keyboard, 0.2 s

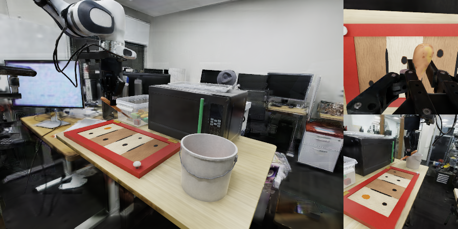R -229 142 633, -4 100 -9, -81 2 58, 23. Camera 354, 1 27 96, 100 -5 0

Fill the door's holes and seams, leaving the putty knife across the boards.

> d44 r13 s29 k1 j1 x22
